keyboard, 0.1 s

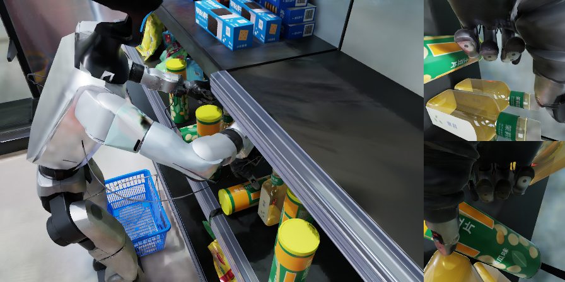R 113 636 611, 56 77 -31, 32 -55 -78, 62, tips -12 -55 142, -11 -144 140, 8 -81 91, 21 -85 88, 33 -90 77. L 15 534 868, 51 13 -85, 74 46 50, 65, tips -45 74 111, -37 164 107, -15 99 72, 1 101 74, 16 98 65. Camera 710, 0 63 78, 100 0 0

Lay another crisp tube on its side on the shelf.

R> a8 r10 s10 i3 e4 j2 z3
